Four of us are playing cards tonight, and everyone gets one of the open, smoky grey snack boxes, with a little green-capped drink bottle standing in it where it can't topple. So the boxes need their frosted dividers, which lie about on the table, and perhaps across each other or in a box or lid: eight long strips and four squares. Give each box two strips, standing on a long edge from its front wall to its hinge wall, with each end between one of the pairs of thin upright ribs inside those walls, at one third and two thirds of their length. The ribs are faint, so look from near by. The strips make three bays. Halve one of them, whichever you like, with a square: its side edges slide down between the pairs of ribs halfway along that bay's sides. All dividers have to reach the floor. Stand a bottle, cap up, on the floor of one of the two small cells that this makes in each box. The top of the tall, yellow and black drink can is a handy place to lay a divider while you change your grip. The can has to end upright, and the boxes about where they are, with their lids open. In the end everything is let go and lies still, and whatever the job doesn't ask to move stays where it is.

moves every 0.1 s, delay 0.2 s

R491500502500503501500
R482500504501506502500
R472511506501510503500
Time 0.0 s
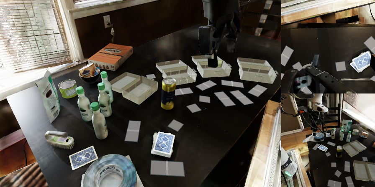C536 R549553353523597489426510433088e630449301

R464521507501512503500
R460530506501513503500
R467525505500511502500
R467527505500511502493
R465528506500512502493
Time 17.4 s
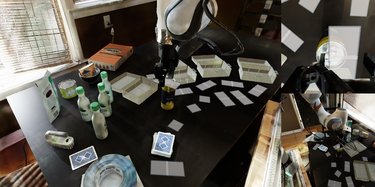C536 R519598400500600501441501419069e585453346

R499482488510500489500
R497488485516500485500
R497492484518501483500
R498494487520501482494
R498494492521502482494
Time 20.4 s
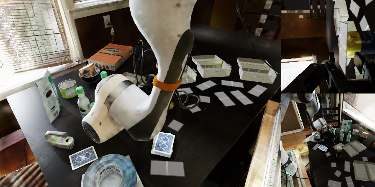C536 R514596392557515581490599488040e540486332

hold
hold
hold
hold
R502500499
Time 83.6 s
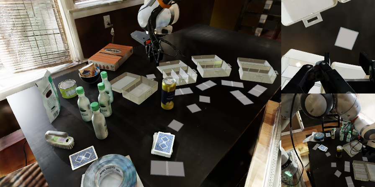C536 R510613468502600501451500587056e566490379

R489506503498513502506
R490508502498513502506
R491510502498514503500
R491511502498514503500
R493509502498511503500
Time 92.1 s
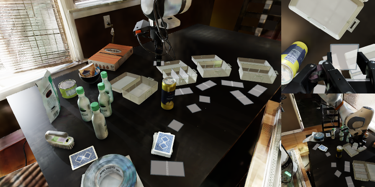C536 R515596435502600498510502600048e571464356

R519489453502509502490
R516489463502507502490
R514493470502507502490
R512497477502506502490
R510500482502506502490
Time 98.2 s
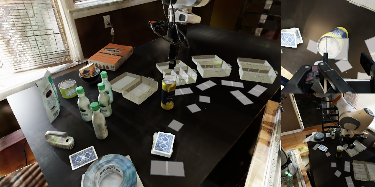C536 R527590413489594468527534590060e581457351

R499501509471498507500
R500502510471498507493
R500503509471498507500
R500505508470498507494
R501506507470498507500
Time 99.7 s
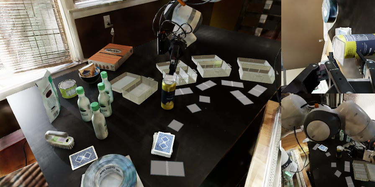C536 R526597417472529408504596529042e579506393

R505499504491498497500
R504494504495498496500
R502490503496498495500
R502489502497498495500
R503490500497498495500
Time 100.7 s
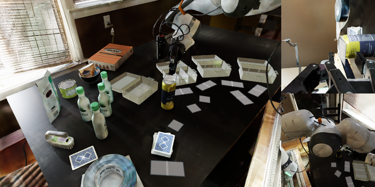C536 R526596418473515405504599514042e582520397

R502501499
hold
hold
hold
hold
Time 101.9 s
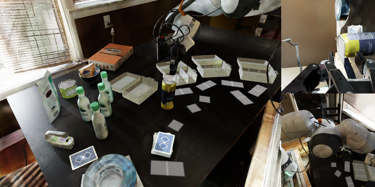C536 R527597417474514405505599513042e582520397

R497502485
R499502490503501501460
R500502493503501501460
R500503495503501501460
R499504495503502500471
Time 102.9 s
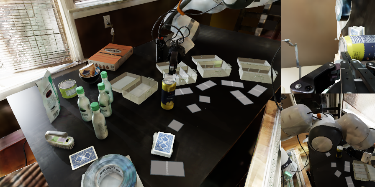C536 R525597412473515405504599514001e580514395

R502503499
R501502501
R501502501
R500502501
R500496501
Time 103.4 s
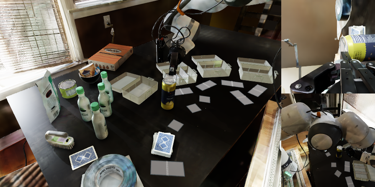C536 R526597410473515405504599514001e580512395

R500490501
R503482507507497498499
R505474513514494496499
R508472521521492495499
R510473526525491495499
R511477529526490495499
R513483529525490496499
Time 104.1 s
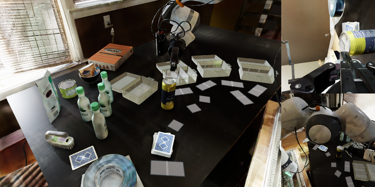C536 R528593415479529407507596528001e579506392

R514489530524490496499
R515494530524491497499
R515497531524491498499
R515498530524491498499
R515500530524491499499
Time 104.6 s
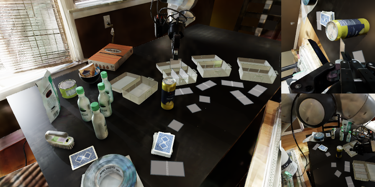C536 R533587429493560420505580560001e576492386

R514501529524491499499
R514505528524490500499
R514508527524490501499
R513513525524490502499
R512517523524491502499
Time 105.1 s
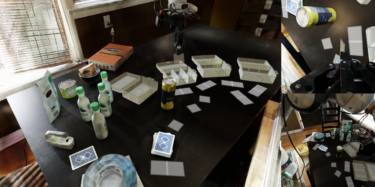C536 R539589444502583445497556583001e575483379

R511520520523491503499
R511523518523491503499
R509524514522491504499
R507522510520492504499
R505518506516494503499
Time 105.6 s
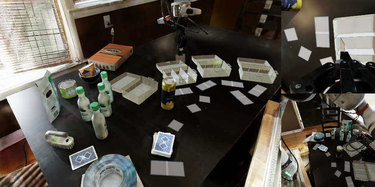C536 R543596456504597475484525595001e575475373

R503515501511496503499
R500512499508497502499
R499511499505498502499
R497510499504499502499
R496509499503499502499
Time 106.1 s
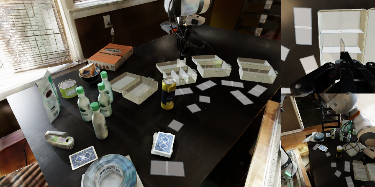C536 R546603460502600494476506597001e575471370

R495509499503500502499
R494510499503500502499
R493508498
R492506498
R491504498
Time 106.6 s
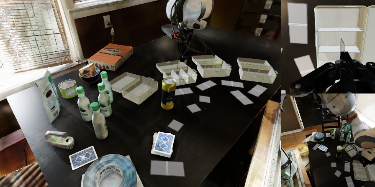C536 R548607461502600500474501597001e575471369

R491503499
R491503499
R492503499
R492503499
R494502500
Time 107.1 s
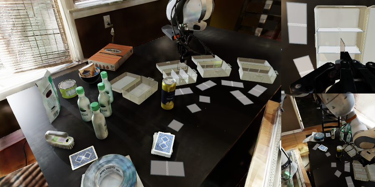C536 R547607460502600501473500596001e575471369

R496502501
R498502502
R499501502
R499501503
R499501503
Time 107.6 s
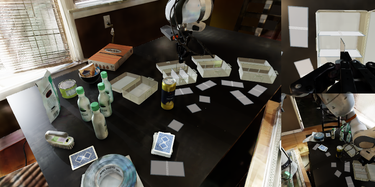C536 R546608459501600500473500596001e575471369

R498500502
R498501502
R499501501
hold
hold
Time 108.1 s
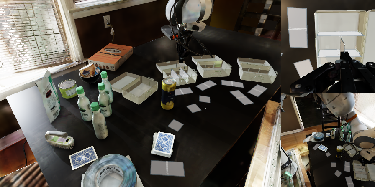C536 R546607460500600500475500597001e575471370

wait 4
R501500500
R501501500
R501502500500499501499
R501502500
R501503501
R501503501
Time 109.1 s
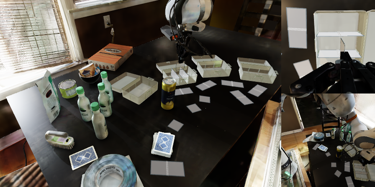C536 R546608460500600500475500597001e575472370

R500502501
hold
hold
hold
hold
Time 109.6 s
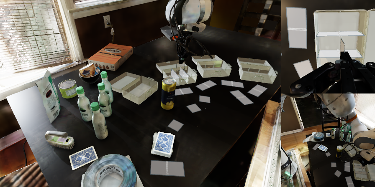C536 R546609460500600500475500597001e575472370

hold
hold
hold
hold
R500502500
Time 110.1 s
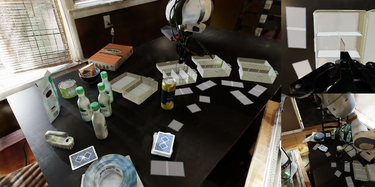C536 R546609460499600500474500597001e575472370

R500504500
R501504500
R501503500
hold
hold
hold
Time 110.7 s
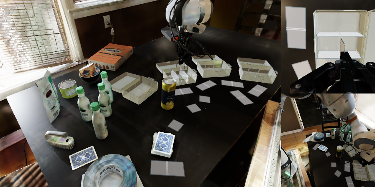C536 R546610460499600500474500596001e575473371

hold
R499503500
R499506500
R500506500
R500505500
R500503501
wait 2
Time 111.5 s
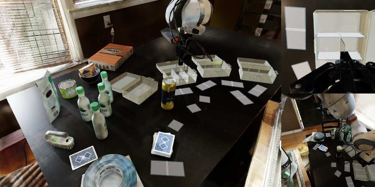C536 R546611460499600500474500597001e575473371

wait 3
R500502500
R500504500
R500504500
R500503500
hold
hold
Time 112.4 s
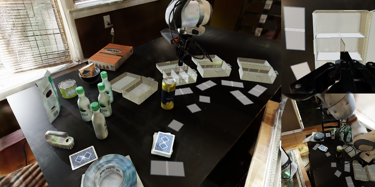C536 R546612460499600500474500597001e575474372

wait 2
R500502500
R500504500
R501507499
R501510499
R501511500
R500512500
R500513500
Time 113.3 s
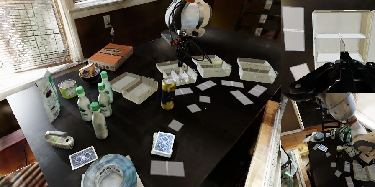C536 R546614460499600500474500597001e574475373

R500513500
R500514501
R500513501
R500510501
R500509501
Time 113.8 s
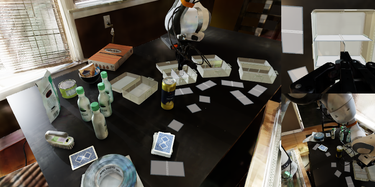C536 R546619460499600500474500597001e573478374

R500509501
R499507501
R499507501
R499507500
R500505500
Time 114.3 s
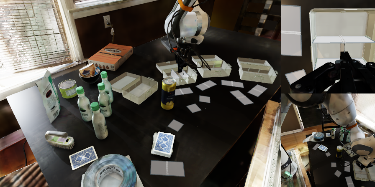C536 R546622460499600500474500597001e573480376

R500503500
hold
hold
hold
R500500500500500501527
R500500500500500501527
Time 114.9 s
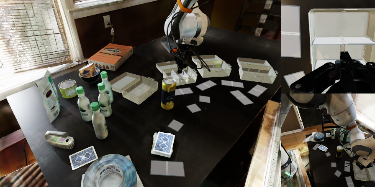C536 R546624460499600500474500597001e572481376

R500500500500500501525
R501500500500500500515
R500500500500500500506
hold
hold
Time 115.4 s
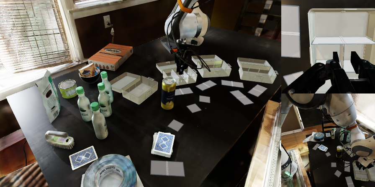C536 R546624460498600500474499597028e573481376

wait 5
R500497500
R500494500
R500485500
R501476499
R510468494500498499506
R520463488499495499506
R536470478498493498514
R547478469497491497510
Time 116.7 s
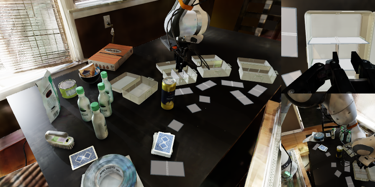C536 R545620462497600502473497596031e574479376

R554486463497490497508
R544490468497492497500
R543492470499492497510
R543493471500491498510
R544493470500490498508
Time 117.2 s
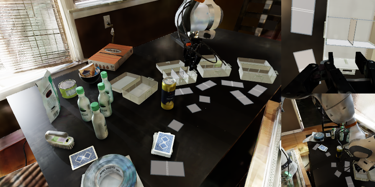C536 R558616457497600500465499594045e579472372

R540493473500492498500
R535494475500493498510
R528495477500493498510
R524497479500493498508
R521497481500494498500
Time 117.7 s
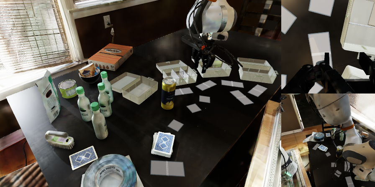C536 R571616451498600500457499590060e584468371

R518497483500495499500
R516496485500496499500
R514495485500496499500
R513495486500496499500
R512495486500496499500
